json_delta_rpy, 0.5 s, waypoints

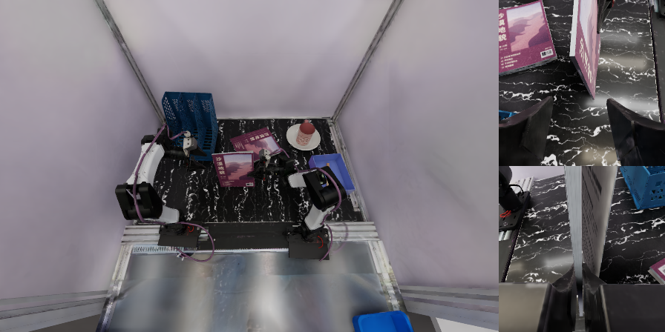R 257 -13 129, -1 100 -10, 98 -1 -19, 4. L 260 195 230, 16 -91 -37, -99 -17 1, 65. Camera -189 -31 975, 50 2 -86, 5 -100 1

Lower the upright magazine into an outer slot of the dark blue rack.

{"right": {"position": {"x": 27.6, "y": 6.1, "z": -14.4}, "rotation": {"roll": 3.9, "pitch": -9.5, "yaw": -3.4}, "grip": 0.00}, "left": {"position": {"x": 0.5, "y": 0.7, "z": -0.6}, "rotation": {"roll": 0.4, "pitch": 0.3, "yaw": 0.3}, "grip": 0.75}}
